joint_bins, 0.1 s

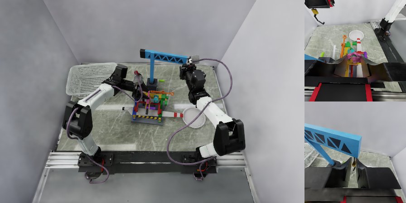R joints 13 84 58 25 2 0, 472 -197 296, 98 20 -1, 20 -98 0, 14. L joints -23 101 78 -17 70 38, 328 4 220, -13 -97 -21, -99 13 1, 45. Camera -150 -2 952, 50 -2 -86, 0 -100 2

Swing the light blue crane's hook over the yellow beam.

128 128 128 128 128 128 16 128 128 128 128 128 128 0
